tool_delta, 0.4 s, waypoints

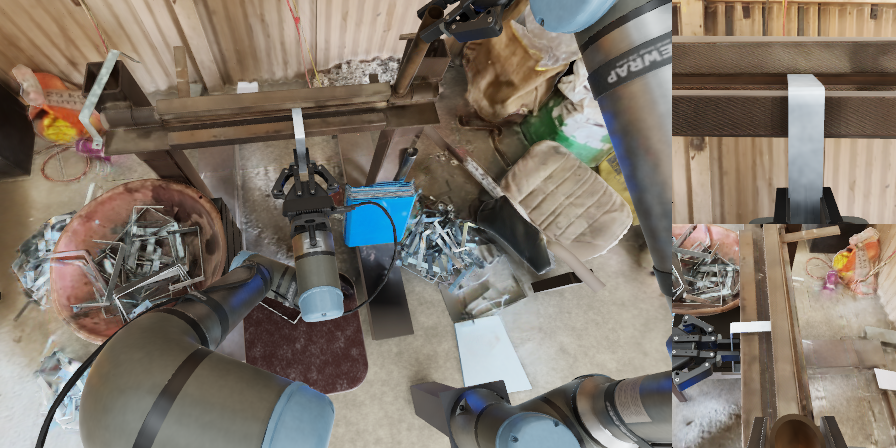R 152 341 431, -66 75 7, -7 -15 99, 31. L -35 594 363, -14 -1 99, 99 -2 14, 18. Camera 1286, 6 94 34, 100 -6 0

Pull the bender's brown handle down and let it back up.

R500500500500500500501 L502500504501503500482
